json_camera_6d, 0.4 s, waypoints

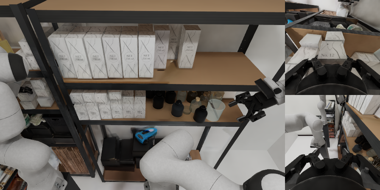R 424 79 740, -77 48 42, 1 -66 76, 85. L -827 -14 1130, -4 29 96, -100 6 -6, 75. Camera 869, 0 -75 -66
{"right": {"position": [0.424, 0.079, 0.740], "rotation": [-0.639, -0.583, -0.501, 0.005, -0.655, 0.756], "gripper": 0.085}, "left": {"position": [-0.827, -0.014, 1.130], "rotation": [0.075, 0.956, -0.282, -0.996, 0.061, -0.060], "gripper": 0.075}}

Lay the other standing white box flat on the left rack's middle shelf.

{"right": {"position": [0.424, 0.079, 0.740], "rotation": [-0.638, -0.584, -0.501, 0.006, -0.654, 0.756], "gripper": 0.085}, "left": {"position": [-0.827, -0.013, 1.129], "rotation": [0.076, 0.956, -0.282, -0.996, 0.062, -0.060], "gripper": 0.085}}
